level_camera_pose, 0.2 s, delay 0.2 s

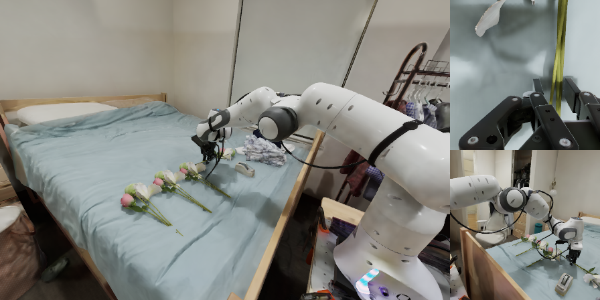R -70 515 932, -14 98 14, -70 -20 68, 30. Camera 537, 4 42 91, 100 -10 0
R483629483486598514430480568030

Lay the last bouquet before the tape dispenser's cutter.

R482630484486598515430479568000
